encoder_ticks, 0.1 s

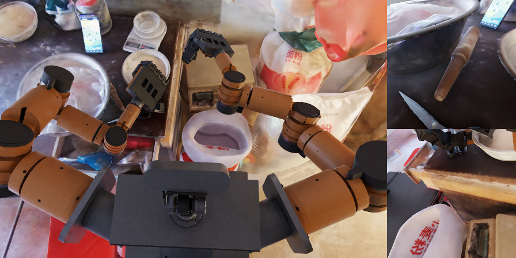R joints 160 -100 25 46 -6 -59 -75, 568 31 114, -37 58 -73, -75 28 60, 55, tips -95 -73 150, -107 -129 153, -83 -148 152, -37 -90 43, -18 -109 36. L joints -138 -75 4 97 -139 87 -54, 464 210 56, 29 53 -79, 93 3 36, 0, tips -103 87 134, -86 97 132, -43 76 98, -36 90 43, -18 109 35. Camera -153 -10 1214, 35 1 -94, 4 -100 1
3864,906,2328,2576,1984,1382,1195,55,-95,-73,150,-107,-129,153,-83,-148,152,-37,-90,43,-18,-109,36,479,1200,2099,3152,467,3039,1439,0,-103,87,134,-86,97,132,-43,76,98,-36,90,43,-18,109,35

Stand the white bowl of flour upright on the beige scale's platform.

3864,906,2328,2576,1984,1382,1195,55,-95,-72,150,-106,-128,153,-83,-147,152,-37,-90,43,-18,-109,36,484,1184,2116,3164,481,3039,1446,0,-103,87,134,-86,97,132,-43,76,98,-36,90,43,-19,109,34
